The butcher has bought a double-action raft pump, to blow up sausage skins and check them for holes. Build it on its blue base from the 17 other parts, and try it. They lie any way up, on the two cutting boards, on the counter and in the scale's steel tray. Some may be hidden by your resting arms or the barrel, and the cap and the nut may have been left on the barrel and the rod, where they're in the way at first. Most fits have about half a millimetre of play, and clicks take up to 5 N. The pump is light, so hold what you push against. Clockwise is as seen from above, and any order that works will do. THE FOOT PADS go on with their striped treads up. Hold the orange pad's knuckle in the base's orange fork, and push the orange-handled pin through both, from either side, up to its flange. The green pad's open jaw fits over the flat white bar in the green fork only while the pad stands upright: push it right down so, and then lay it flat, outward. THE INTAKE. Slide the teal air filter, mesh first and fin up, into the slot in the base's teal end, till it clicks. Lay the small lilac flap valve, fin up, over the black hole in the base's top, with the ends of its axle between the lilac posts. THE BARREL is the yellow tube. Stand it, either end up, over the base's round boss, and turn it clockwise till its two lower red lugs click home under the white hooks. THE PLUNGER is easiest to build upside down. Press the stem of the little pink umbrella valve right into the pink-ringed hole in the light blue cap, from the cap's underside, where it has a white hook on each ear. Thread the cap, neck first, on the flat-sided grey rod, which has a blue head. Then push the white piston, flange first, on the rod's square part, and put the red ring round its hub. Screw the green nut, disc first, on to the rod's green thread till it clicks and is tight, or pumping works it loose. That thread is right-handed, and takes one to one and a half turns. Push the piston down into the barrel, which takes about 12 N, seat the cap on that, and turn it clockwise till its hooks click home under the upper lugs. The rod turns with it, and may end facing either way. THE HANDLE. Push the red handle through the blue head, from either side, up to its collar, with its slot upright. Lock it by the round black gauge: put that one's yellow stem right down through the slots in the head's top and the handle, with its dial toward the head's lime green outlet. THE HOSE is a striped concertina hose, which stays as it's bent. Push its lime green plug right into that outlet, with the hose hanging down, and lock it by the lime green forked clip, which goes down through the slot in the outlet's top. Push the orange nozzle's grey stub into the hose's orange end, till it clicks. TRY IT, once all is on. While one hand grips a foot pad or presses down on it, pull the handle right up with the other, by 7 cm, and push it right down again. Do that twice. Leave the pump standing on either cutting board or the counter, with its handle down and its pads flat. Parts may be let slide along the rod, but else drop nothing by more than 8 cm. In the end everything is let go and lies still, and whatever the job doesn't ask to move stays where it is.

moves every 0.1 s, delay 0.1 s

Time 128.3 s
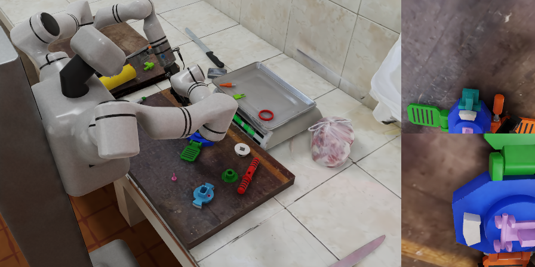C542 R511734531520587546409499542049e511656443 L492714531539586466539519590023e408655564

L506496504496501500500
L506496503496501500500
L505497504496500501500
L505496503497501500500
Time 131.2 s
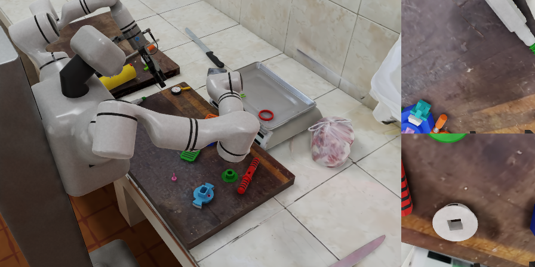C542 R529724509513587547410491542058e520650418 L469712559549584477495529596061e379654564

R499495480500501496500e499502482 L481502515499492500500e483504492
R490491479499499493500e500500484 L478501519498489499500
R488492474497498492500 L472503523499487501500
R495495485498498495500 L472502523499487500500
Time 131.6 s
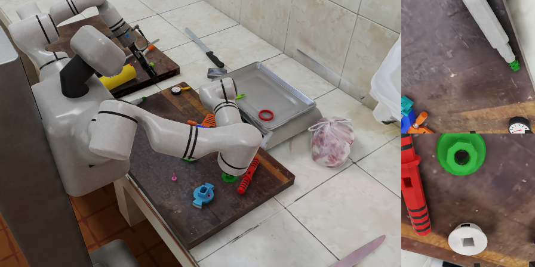C542 R527722499518587546410496543058e520650409 L461712567553583484482530594061e370655560

R499498495 L471501524498488499500
L471503524498488499500
L472502524498487499500
L471502524497487498500
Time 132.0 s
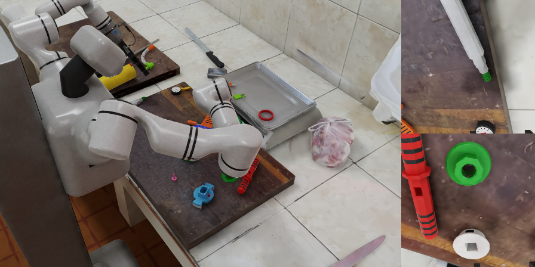C542 R527721497520587545409499542058e521649407 L451712576557582491467532589061e361654555

L472502524497487498500
L472502524497487498500
L475501521497488498500
L477502518497490498500e493506490
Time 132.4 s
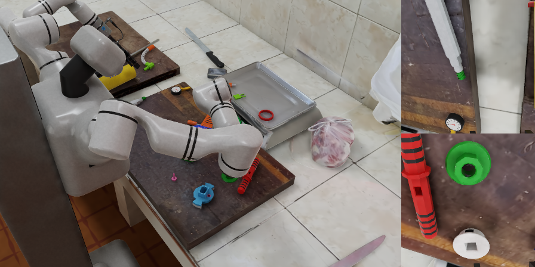C542 R527721497520587545409499542058e521649407 L441712586560580499453537581061e355655550

L483502514498492498500e495506492
L486503510498494499500
L489502509499495499500
L491500508499495498500
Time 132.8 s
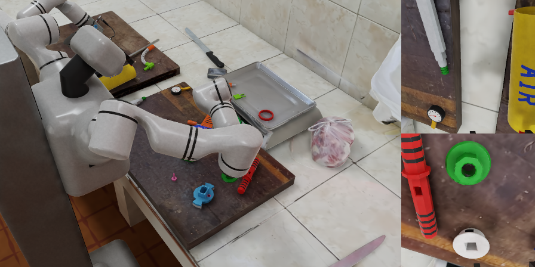C542 R527721497520587545409499542058e521649407 L435712592562579503447539575061e353656547

L492501506499496499500
L493501505499497499500
L494500505499498499500
L494500505499497499500
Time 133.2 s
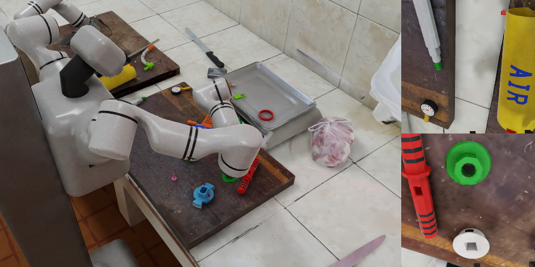C542 R527721497520587545409499542058e521649407 L432712595563577505444541572061e351656546

L494501504499497500500
L495501503
L497500502
hold
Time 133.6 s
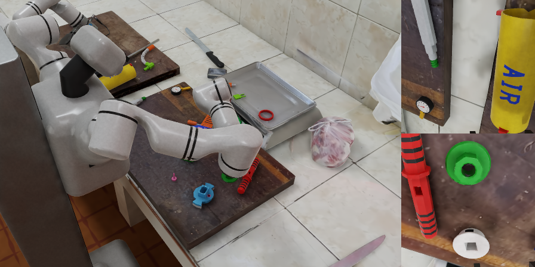C542 R527721497520587545409499542058e521649407 L430713596563577506442542570061e351656546

hold
hold
L494492508492498500500
L488485516484497500500
L483498511488500500500
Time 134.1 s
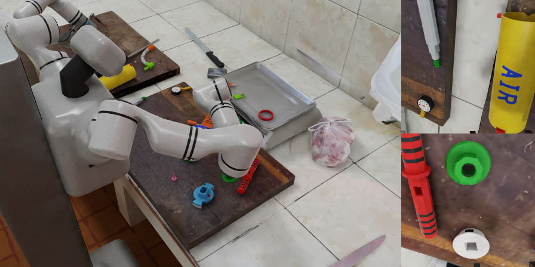C542 R527721497520587545409499542058e521649407 L428711598563577501441548565061e353654548

L481516499495503500500
L484520493497502501500
L494522489503500500500
L500524486509500500500
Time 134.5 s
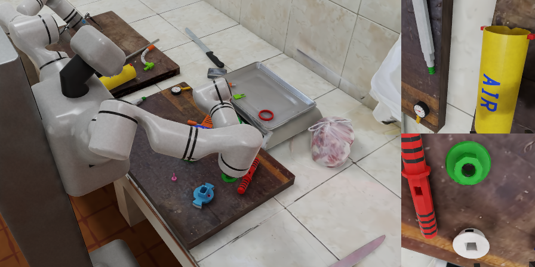C542 R527721497520587545409499542058e521649407 L422715599563577495442551563061e356653552

L500526482508499500500
L500517488506499499500
L503513493503499499500
L506512497503499500500
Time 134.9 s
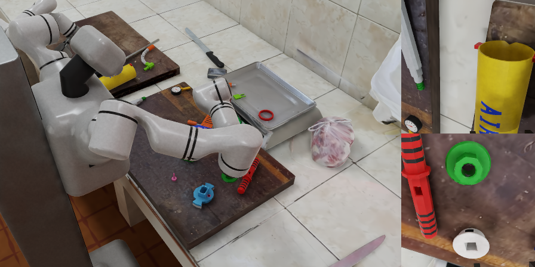C542 R527721497520587545409499542058e521649407 L422723594564577503442545568061e350660542

L508511497
L506510496501500500500
L504507498
L504506498
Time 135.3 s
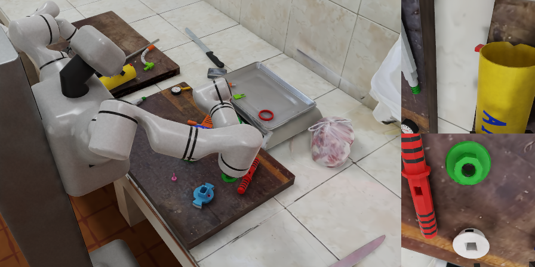C542 R527721497520587545409499542058e521649407 L424727593564577506442544569061e350662540

L504506499
L506507499
L506507500
L504505500
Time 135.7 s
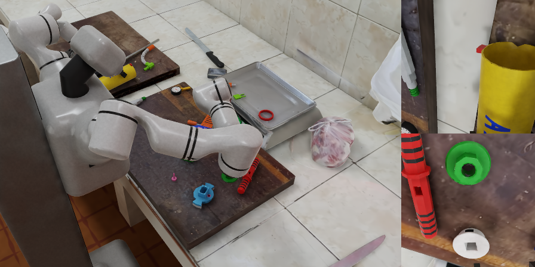C542 R527721497520587545409499542058e521649407 L426729593564577506442543569061e351664540

L501502500501500500483
L500501499501500500483
L500501499500500500487
L500502499500500500487
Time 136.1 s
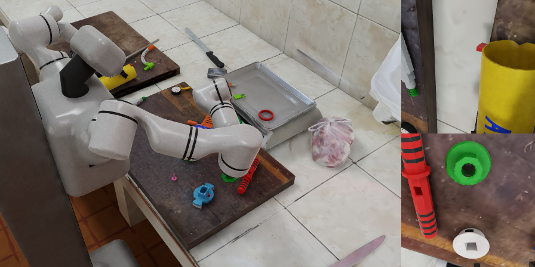C542 R527721497520587545409499542058e521649408 L427729593564576506442543569058e352664540

L500501499500500500487
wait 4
R511500508 L502487497497499501490
R522500516 L505472494495498501490
R519499514 L505474497
R517500515 L511482490494497500490
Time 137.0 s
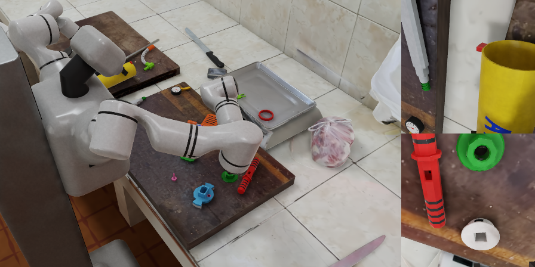C542 R532721500520587545409499542058e521648410 L428724591563577504440546566058e351662541

R523501519 L517486480487492502490
R519500515 L515488485492497501490
R505500507 L516490486492497501490
R499501501 L518492480486492502490
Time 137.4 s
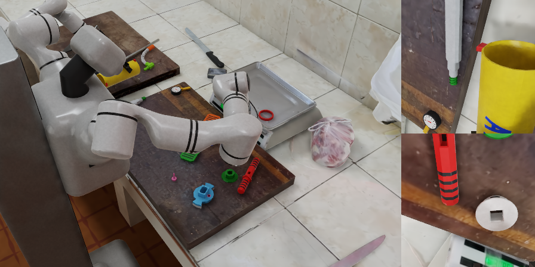C542 R539721505520587545409499542058e521648415 L432720586561579498434553553058e351659544

L525489475485493502490
L524489475485493503490
L524489475486492504490
L524489475486492504490
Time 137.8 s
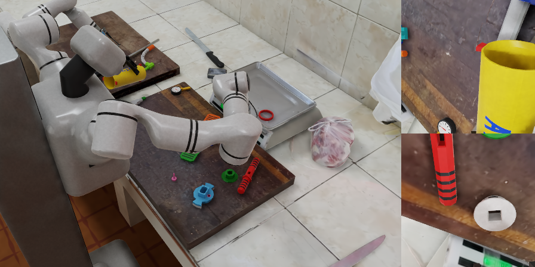C542 R539721505520587545409499542058e521648415 L440717576558580488425559529058e355657549

L524489475486493504490e518501514
L524489475485492504490e520502514
L525489475485492504490
L525490474486492504490
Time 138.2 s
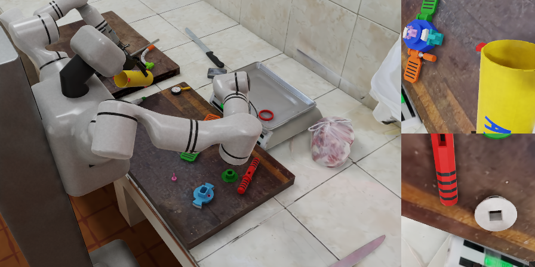C542 R539721505520587545409499542058e521648415 L449714565554581478418556504058e361657554

L525489474486492505490
L524489474486493505490
L524488475486493506490
L524489475485491506490
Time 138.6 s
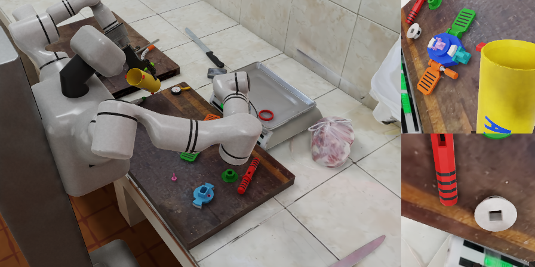C542 R539721505520587545409499542058e521648415 L458711555551580468414547481058e370656559

L525489474486492506490
L524490474486492507490
L525489474486492507490
L524489474486492507490
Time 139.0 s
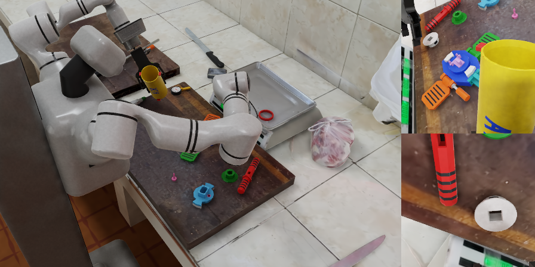C542 R539721505520587545409499542058e521648415 L466708545547578459413531460058e379656563

L515492483491496504490
L513492486493497503490e517504501
L513494485491495505490
L516492483492496504490
